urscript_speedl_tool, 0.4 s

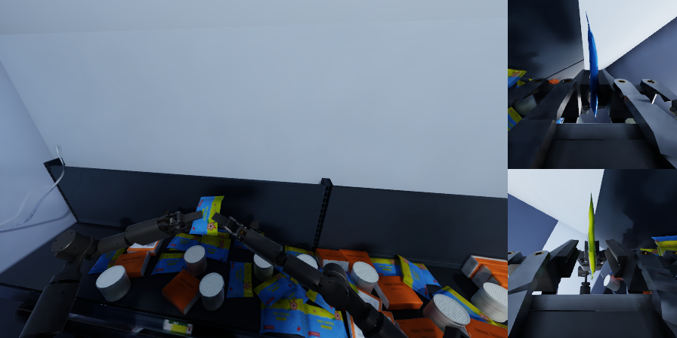R -101 378 405, -84 -12 53, 16 88 44, 39. L -171 379 424, 95 -25 17, -15 -88 -45, 8. Base. Camera 653, 0 44 90, 100 -1 0

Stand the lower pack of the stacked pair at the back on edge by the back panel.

speedl(in_tool([0.001, 0.000, 0.016, 0.00, 0.00, 0.00]), a=5) # right
rq_move(120) # right
speedl(in_tool([0.000, 0.000, 0.000, 0.00, 0.00, 0.00]), a=5) # left
rq_move(248) # left
set_base([0.000, 0.000, 0.000])
